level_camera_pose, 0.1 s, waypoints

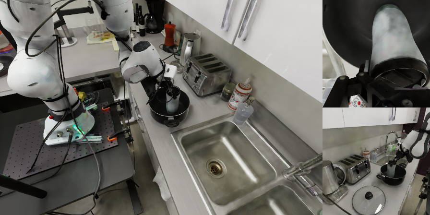R 62 574 615, 40 90 17, -38 0 92, 80. Camera 733, 0 75 66, 100 0 0
R515644404540590517462500592080

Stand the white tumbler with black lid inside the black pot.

R515644404540590517462500592088
